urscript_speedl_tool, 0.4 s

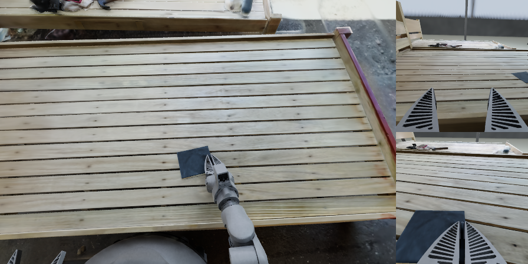R 56 769 177, -19 62 76, 97 0 24, 8. L -453 629 -139, 3 36 93, 100 -2 -2, 119. Camera 790, 1 93 36, 100 -1 0

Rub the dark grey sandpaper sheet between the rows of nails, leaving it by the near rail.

speedl(in_tool([0.021, -0.140, 0.024, 0.05, -0.01, -0.03]), a=5) # right
rq_move(255) # right
speedl(in_tool([0.000, 0.000, 0.000, 0.00, 0.00, 0.00]), a=5) # left
rq_move(3) # left
